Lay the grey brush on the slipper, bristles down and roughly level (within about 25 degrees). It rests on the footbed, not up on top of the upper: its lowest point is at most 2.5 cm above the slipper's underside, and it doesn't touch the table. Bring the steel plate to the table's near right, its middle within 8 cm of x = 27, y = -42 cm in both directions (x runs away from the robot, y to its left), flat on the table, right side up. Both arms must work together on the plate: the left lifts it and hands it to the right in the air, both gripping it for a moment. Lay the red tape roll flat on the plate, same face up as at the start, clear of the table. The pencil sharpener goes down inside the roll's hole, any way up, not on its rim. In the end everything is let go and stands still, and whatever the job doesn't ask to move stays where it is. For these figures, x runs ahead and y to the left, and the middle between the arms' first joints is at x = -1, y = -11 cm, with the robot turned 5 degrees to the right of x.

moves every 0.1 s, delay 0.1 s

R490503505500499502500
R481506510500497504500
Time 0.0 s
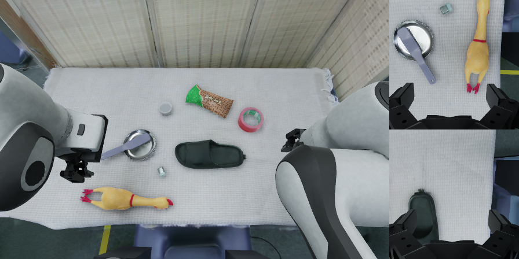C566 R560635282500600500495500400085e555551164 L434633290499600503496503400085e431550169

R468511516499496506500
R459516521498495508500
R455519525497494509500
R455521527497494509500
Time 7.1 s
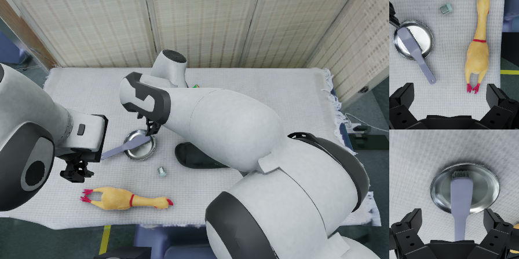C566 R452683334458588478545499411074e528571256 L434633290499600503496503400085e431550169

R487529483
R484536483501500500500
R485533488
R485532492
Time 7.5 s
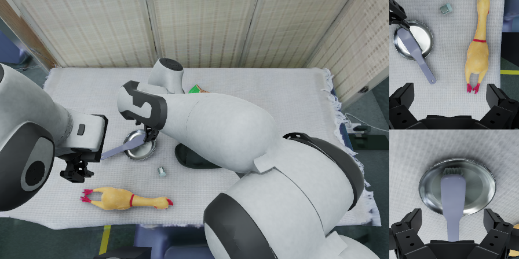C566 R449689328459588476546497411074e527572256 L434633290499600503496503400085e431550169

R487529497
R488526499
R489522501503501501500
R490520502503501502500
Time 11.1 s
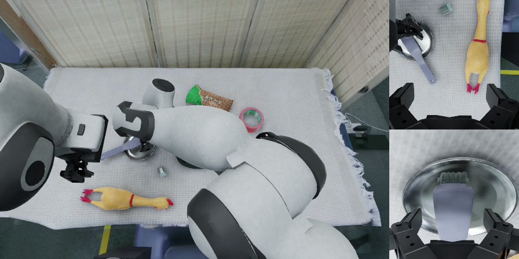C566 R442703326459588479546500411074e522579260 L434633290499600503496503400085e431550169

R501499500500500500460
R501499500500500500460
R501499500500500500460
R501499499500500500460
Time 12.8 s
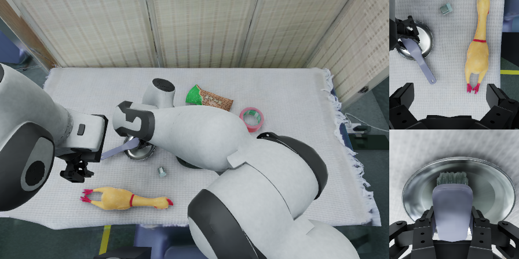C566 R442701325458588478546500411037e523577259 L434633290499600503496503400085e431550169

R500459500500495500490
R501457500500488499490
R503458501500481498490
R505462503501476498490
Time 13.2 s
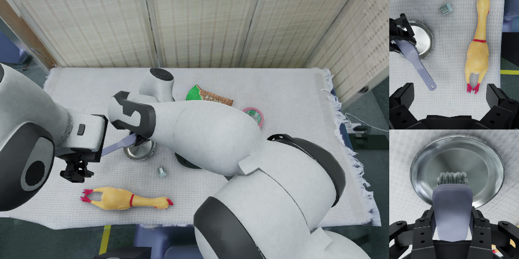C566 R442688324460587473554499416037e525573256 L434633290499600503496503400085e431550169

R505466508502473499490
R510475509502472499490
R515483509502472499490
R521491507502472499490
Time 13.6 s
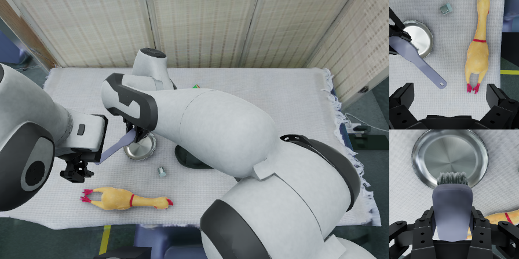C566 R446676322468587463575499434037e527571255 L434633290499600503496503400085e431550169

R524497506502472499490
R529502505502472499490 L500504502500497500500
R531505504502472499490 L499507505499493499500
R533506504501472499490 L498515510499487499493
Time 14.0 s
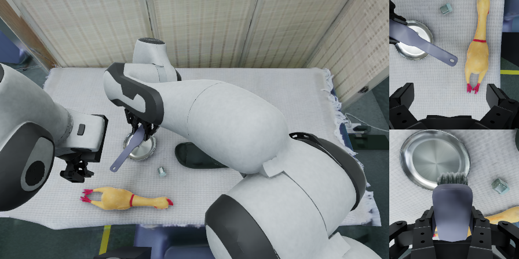C566 R455674321479588456591500458037e529571256 L434633290499600503497503400085e431550170

R535506504501472499490 L497523515498481498493
R535505504502472499490 L497530518498477498489
R536505504502472499490 L498535520497474497495
R536504503502472499490 L499537520497473497491
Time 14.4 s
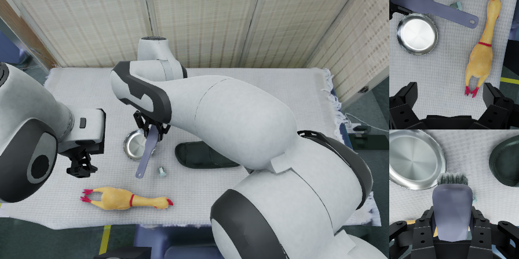C566 R467675320492587452599500485037e530571257 L433638294499600502516502401073e432548175

R537503502502472499490 L499537520497473497495
R538502501502472499490 L499536520497473497491
R539501499502472499490 L499534520497473497495
R541501496502472499490 L499533520497473497491
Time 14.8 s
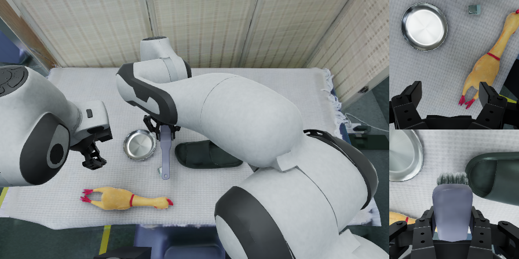C566 R478675320505587452599501512037e532570257 L431648299501600501541500409063e433545185

R542501495502472499490 L499532521497473497495
R543502494502472499490 L500532522497473497491
R543502493502471498490 L500532523497473497495
R543502493503471498490 L500532524497473496491
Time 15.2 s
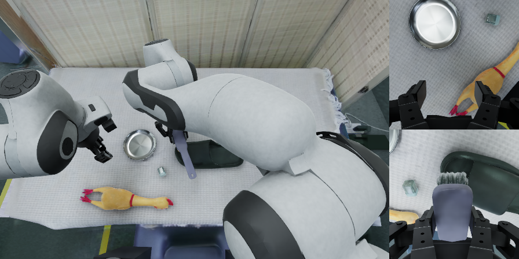C566 R491675318517587454592502539037e534566254 L430656303504600499563497422054e434543196

R542503494503471499490 L500532524497473496495
R540503495504471500490 L499532524497473496491
R541504496504471500490 L499533524497473497495
R541504497504471500490 L499533524497473497491
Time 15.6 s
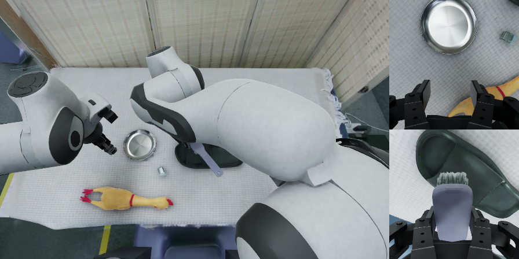C566 R503676315530587460577503563037e537562250 L429665309507600499581494441044e433542207

R541504497504471500490 L500533524497473497495
R540503497504471500490 L500533524497473496491
R540503497504471500490 L500533524497473496495
R539502497505471501490 L500533524497473496491
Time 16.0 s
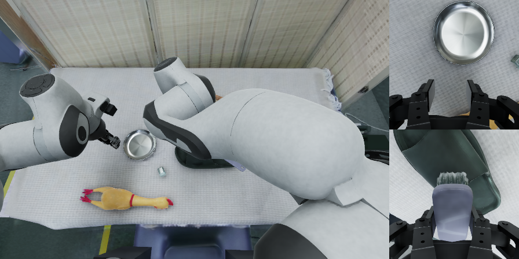C566 R516677313539587469557503582037e541556244 L428673314509600499593491464034e431543218

R536502498505472501490 L500531523497474497495
R527500500504478500490 L500525518498480497500
R522500501504480500490 L501522516499483497500
R517500504504482500490 L501518514499485498500
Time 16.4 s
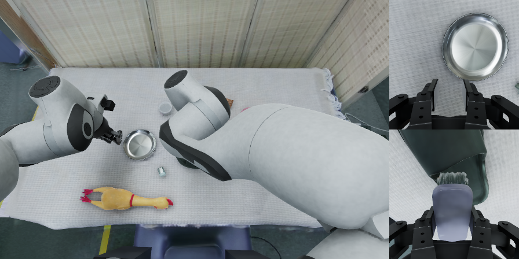C566 R526677310544587479538503592037e544552237 L427680319511599499598489484029e429545227

R515500506504484500490 L501516513499486498500
R513500506504486500490 L501514511499487498500
R511500507504488500490 L501513510499489498500
R509500508504488500490 L500512509499491498493
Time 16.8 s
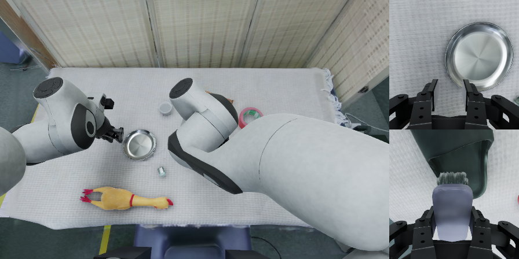C566 R531678309546587484527504596037e545550234 L427683321512599500599488494029e429546231

R508499509504489500490 L500511509499491498493
R508499509504489501490 L500511509500491498494
R508499509504489501490 L500511509500491498500
R506499510504491500490 L500510507500493499500
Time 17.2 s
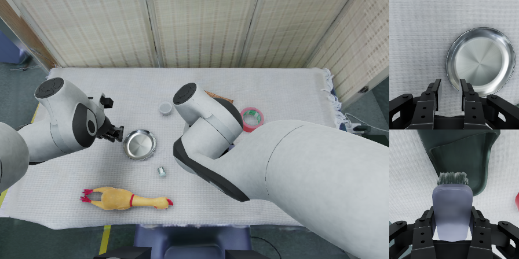C566 R534678309546588487520504598037e546549231 L427685322513599500599487500022e428547233

R504499510504493500490 L500508506499495499500
R501499511504495500490 L501507505499496499500
R499499512504495500490 L501505505500496499500
R499499513504496500490 L500505504500497499500
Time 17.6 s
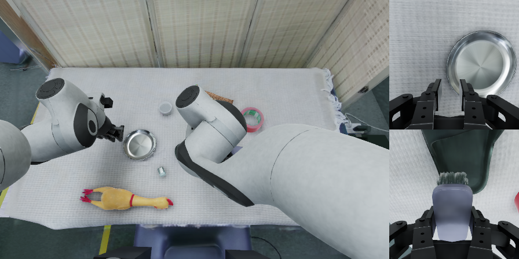C566 R535678308546588488518504598037e547548230 L427686323513599500599487502022e428548234

R499499513504496500490 L500505503500497499500
R499499510503497500490 L500505503
R499499507 L500504503
R499500504 L501502502
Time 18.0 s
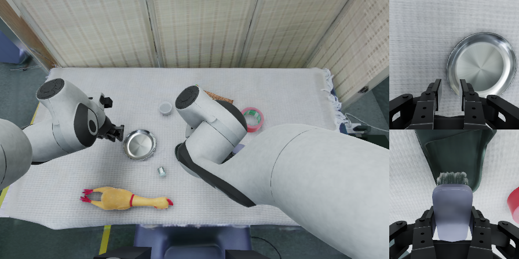C566 R535678311547588492515501599037e547548230 L426687323514599501599486504022e428548235

R499500502
hold
hold
hold
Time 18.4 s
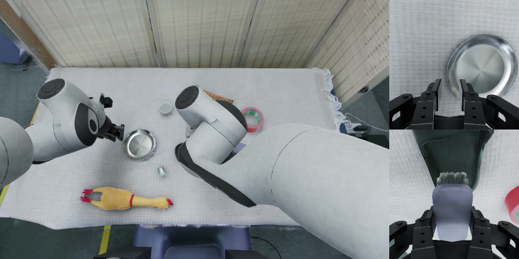C566 R535677311547588493514500599037e547548230 L427687324514599501599486505022e428548236

hold
hold
hold
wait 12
L500501498
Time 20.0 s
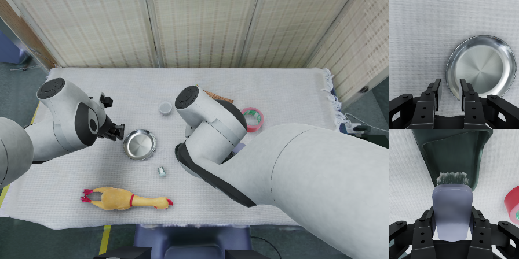C566 R535677311547588493514500599037e547549231 L427687324514599501599486505022e428548236

L500501498
R499511501 L500508498
R498521502 L500516498
R498529502 L500523499
R497535503 L501530501
R497536503 L502534503
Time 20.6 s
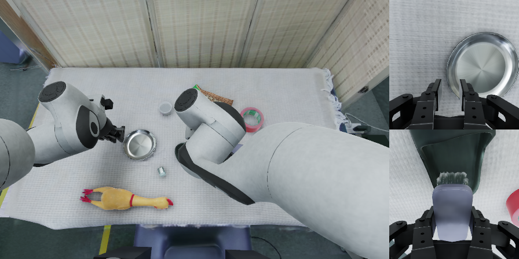C566 R534682311547588493515500599037e546550234 L427690322514599501599486506022e427549237

R498535504 L502535505
R499533505 L502530505
R500531505 L502524506
R500523505 L502517507
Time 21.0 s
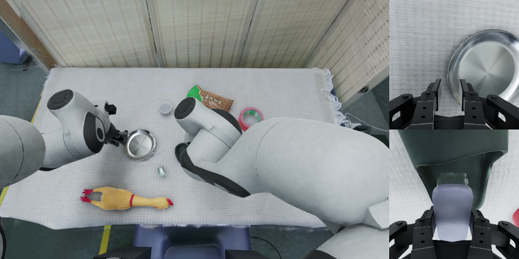C566 R534691311547588492515501599037e545553240 L427697321514599501599486507022e427551242

R501520505 L501512508
R501518505 L501510508
R501516505 L501510508
R501516505 L501510508
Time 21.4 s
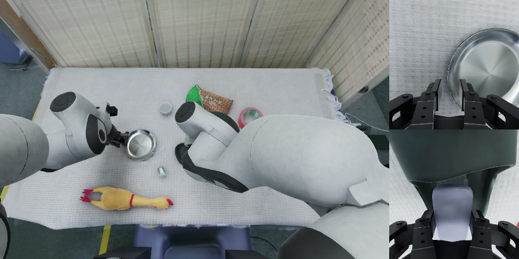C566 R534696311547588492515501599037e545555243 L428698321514599501599486507022e426552243

R501512504 L501510508
R500509504 L501512508
R500506504 L501513508
R500504504 L501513508
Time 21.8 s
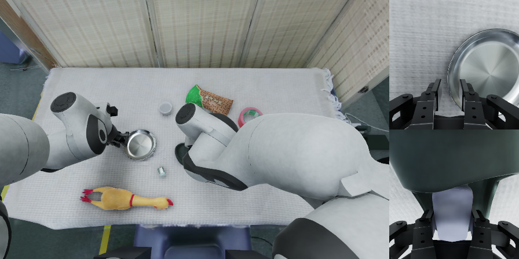C566 R534698311547588492515501599037e545556245 L428699322514599501599486507022e426552244

R501504504 L502512507
R501504504 L502510507
R501504503 L502508507
R500503502 L501508507
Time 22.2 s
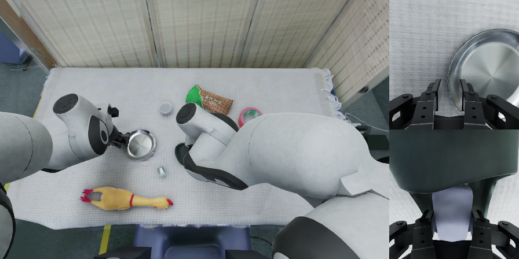C566 R534699312547588492515501599037e545556245 L428701322514599501599486507022e426553245

R499502501 L501507507
R498501500 L501507507
L501507507
L501508507
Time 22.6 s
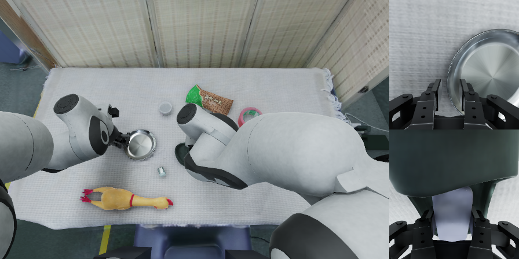C566 R534699312547588493514501599037e544557246 L428702322514599501599486507022e426553246

L501508507
L501507506
L501507506
L501506506
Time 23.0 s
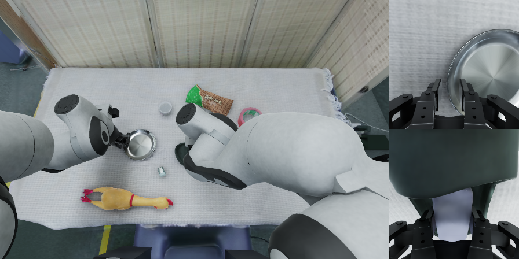C566 R534699312547588493515500599037e544557246 L428702322514599501599486506022e426554247

L501505506
L501504505
L501502503
hold
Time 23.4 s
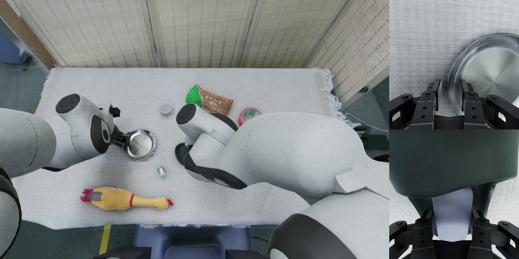C566 R534699312547588493515500599037e544557246 L428704324514599501599486505022e426555248

hold
L499498499
L499498498
L498498498
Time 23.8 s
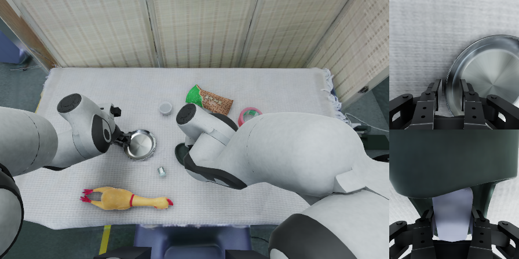C566 R534699312547588493515500599037e544557246 L428704324514599501599486505022e426555249

L498498498
L498498498
L499498498
L500498498
L500498498
L500498498
L500498498
L500498498
L500498498
L500499498
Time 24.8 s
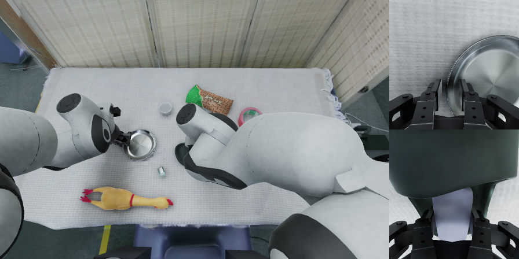C566 R534699312547588493515500599037e544557246 L428704324514599501599486505022e426555249

L500500498
hold
hold
hold
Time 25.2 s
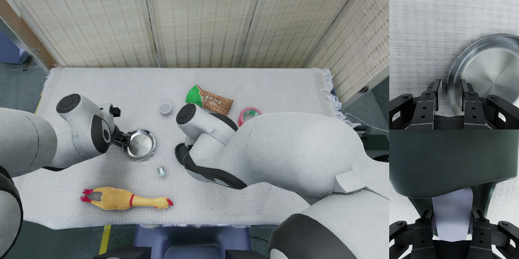C566 R534699312547588493515500599037e544557246 L428704323514599501599486505022e426555248

hold
hold
R500499500500500500515 L500500500500500500478
R500499500500500500515 L500500500500500500478
R500499500500500500515 L500500500500500500479
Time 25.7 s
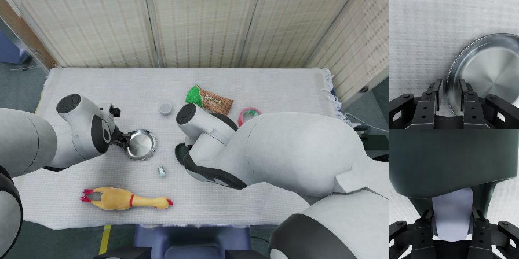C566 R534699312547588493515500599043e544557246 L428703323514599501599486505009e426555248

R500499500500500500509 L500500500500500500491
L500501500499500500491
L500501500499500500491
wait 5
R501488499
R500478499
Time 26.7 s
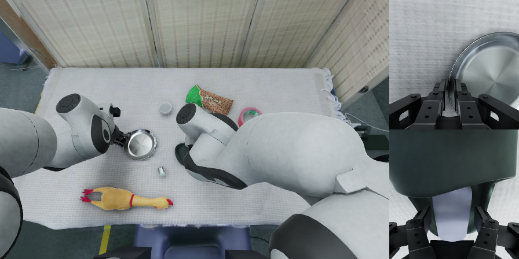C566 R534699312547588493515500599052e544556245 L428703323514599501599486505009e426555248

R500465499 L500499500500500497491
R500456498 L500496500500500495491
R498451498 L499492501500500489491
R496451498 L499487502501500485491
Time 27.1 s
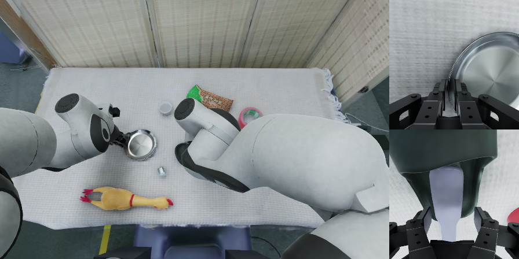C566 R534688314549587495515498599052e545553239 L428703323518598500598482505009e425555248

R493461499497504505500 L498482503501500482491
R491472500496507508500 L497479503502500480491
R491483502495513512500 L497474504502500480492
R491491503495517515500 L498472505503500480493
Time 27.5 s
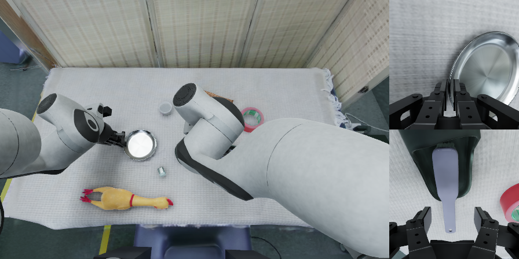C566 R533676314544589492521499598052e547549233 L428699322537593499593463506006e421554246

R491494505494519517500 L498466506503500480494
R491495506495520518500 L499462506503500480494
R490495508495520518494 L499459506503500480500
R489495509495520518494 L499458506504500480500
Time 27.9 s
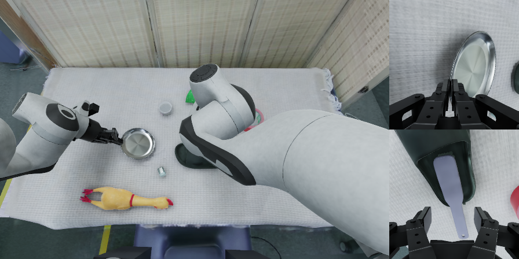C566 R531674315527594481541506591051e549549232 L428690322555583500583445506004e417553243

R488495509495520518493 L502461506504499480500
R487496511495520518500 L504465506503499480496
R486497512495521518500 L511471506503499485496
R486498513495521518500 L516475507503499489496
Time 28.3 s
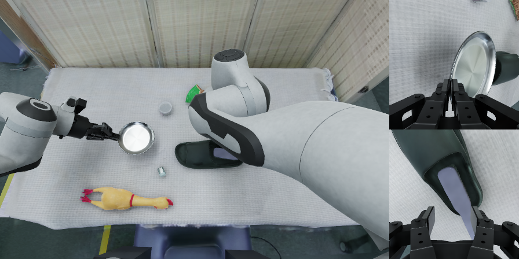C566 R529671317507596475558517580044e551549233 L429679322571570501570429505004e415552240

R486499515495520518500 L524482507503499494496
R486500516495520518500 L530485507502499497496
R486500516495521519495 L534488506
R486500517495521519495 L536491505
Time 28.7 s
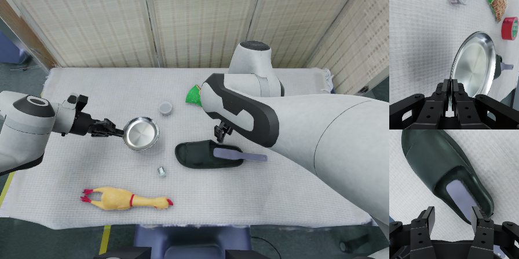C566 R526669320486595472570529565043e553550234 L437675325575566502566425503004e416552240

R487499517495521519494 L536493503
R487499517496521518500 L535495503500497502496
R487498518496521518500 L534496502500497503496
R487498518496522518500 L533496503500497503496
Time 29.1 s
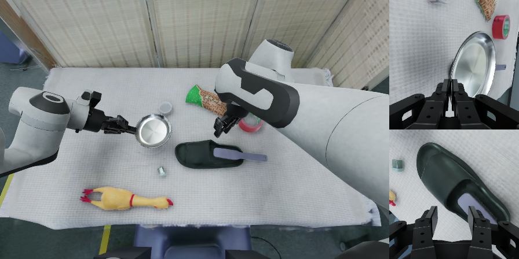C566 R523667323465590474577544547038e556550236 L448674326576565501565424502004e419551240

R487497518496522518500 L533496503501496503496
R488498518496523518500 L533496503501496503496
R488498517496523517495 L532496503500496503496
R490499515496522516495 L531496502500496503496
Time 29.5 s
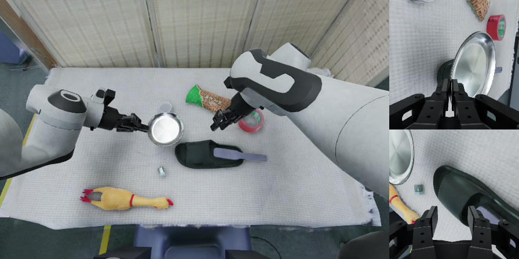C566 R520664327445581481576558528037e557551236 L459673328576565501565424501004e422551240

R492502511497516512500 L521497502500496503496
R494503509498515511500 L518497502500496503496
R494503509498514510500 L515497502500496503496
R494503509499513509500 L514497503501496503496
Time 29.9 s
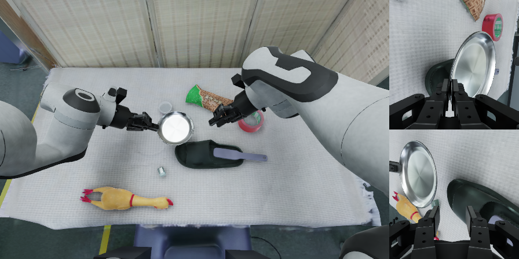C566 R518663329434574487573567515033e559551237 L467672328576565500565424501004e424551241

R496504508499512508500 L513497503501496503496
R497504508499510506500 L511497502500496502496
R498505507500509505500 L509497502500496502496
R498505507500508504500 L508497503500496502496
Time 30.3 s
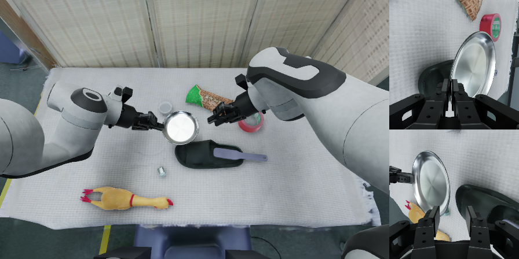C566 R517662330429570490569571509033e559551237 L471672329576565500565424501004e425551241

R498505506500508504500 L508498503501496503496
R498505506500508504500 L509498504501496503496
R499505506500507503500 L507498503500496503496
R500505505501506502500 L504498503500496502496
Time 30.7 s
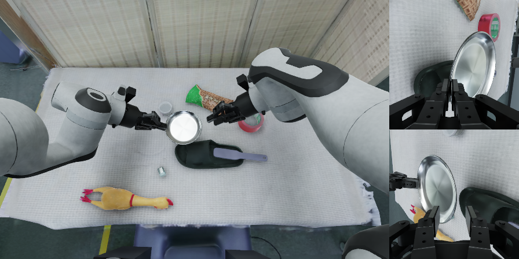C566 R516662331427568493568573506033e559551237 L474672329576565500565424501004e426551241

R500505505501505502500 L501497503500496502496
R500505504501504502500 L499497504501496502496
R500505504501504501500 L498498504501496502496
R501505503501503501500 L498498504501496502496
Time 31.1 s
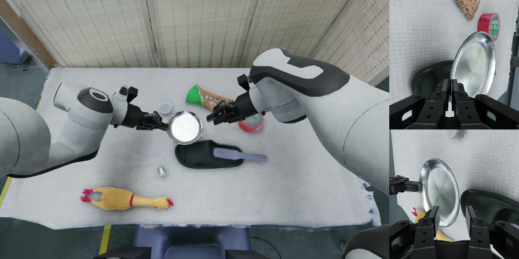C566 R516662331426567495567574504033e559551237 L474672329575566501566425501004e426551241

R500504502 L499498502500496502496
R500503501 L499498499
R500502501 L499498498
L498499498
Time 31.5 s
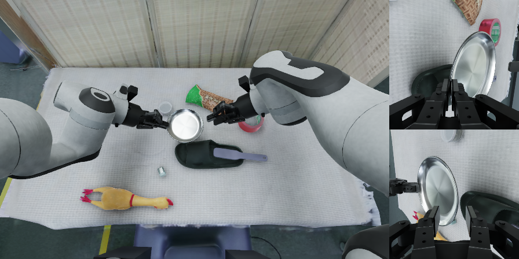C566 R516663331426567497567574502033e559551237 L475671330574567503567426504004e427550240

L497500499
L498501500
R498501501
hold
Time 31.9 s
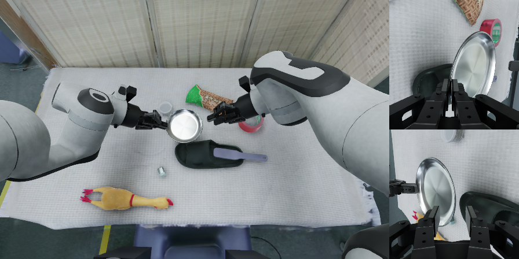C566 R516663331426567497567574503033e559551237 L474671329574567504567426504004e427550239

hold
hold
hold
hold
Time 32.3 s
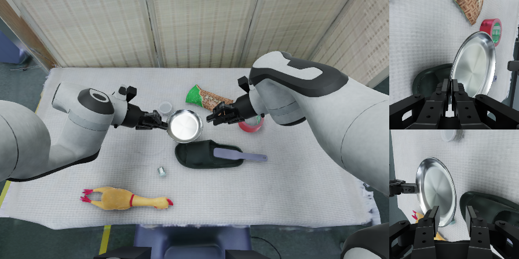C566 R516663332426567497567574503033e559551238 L474671329574567504567426504004e427550239

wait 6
R495506502
R490514502
R490514501
R487516500
R487515500
R487513501
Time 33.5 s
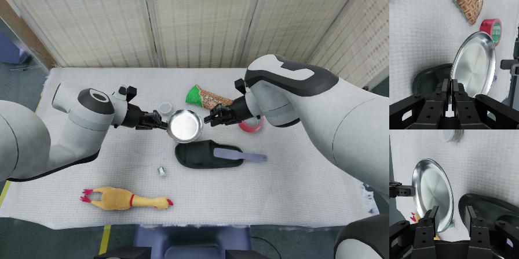C566 R513668332426567497567574503033e559552240 L474671329574567504567426504004e427550239

R489509501
R491507501
R491506501
R491506501
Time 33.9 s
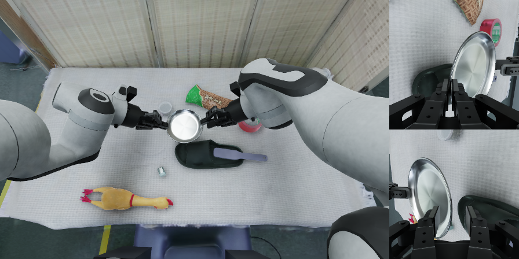C566 R511671332426567496567574503033e558553242 L474671330574567504567426504004e427550239

R491506501
R491507500
R492505500
R494503500
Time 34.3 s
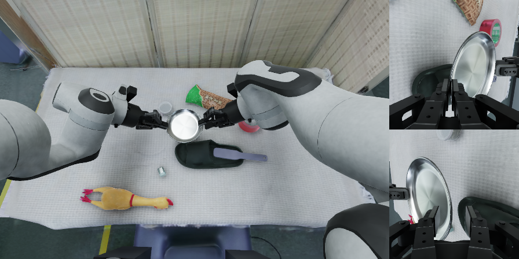C566 R508673332426567496567574503033e558554242 L474671330574567504567426504004e427550239

R496501501
R498500501
R498499501
hold
hold
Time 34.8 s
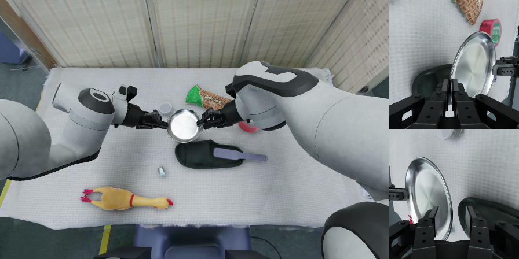C566 R508673332426567496567574503033e557554243 L474671330574567504567426504004e427550239

hold
hold
hold
hold
